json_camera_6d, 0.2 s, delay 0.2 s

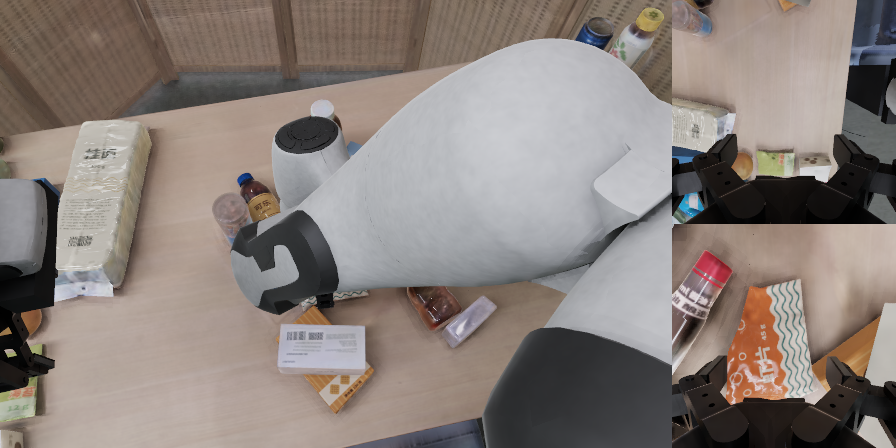R -22 89 772, 3 57 82, 12 82 -57, 85. L -284 91 455, -1 45 89, 22 87 -43, 85. Camera 770, 0 -45 -89
{"right": {"position": [-0.022, 0.089, 0.772], "rotation": [0.993, -0.112, 0.043, 0.117, 0.815, -0.567], "gripper": 0.085}, "left": {"position": [-0.284, 0.091, 0.455], "rotation": [0.975, -0.194, 0.110, 0.223, 0.874, -0.433], "gripper": 0.085}}

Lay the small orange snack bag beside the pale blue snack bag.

{"right": {"position": [-0.025, 0.088, 0.775], "rotation": [0.993, -0.111, 0.043, 0.116, 0.814, -0.569], "gripper": 0.085}, "left": {"position": [-0.284, 0.091, 0.455], "rotation": [0.975, -0.194, 0.110, 0.223, 0.874, -0.433], "gripper": 0.085}}
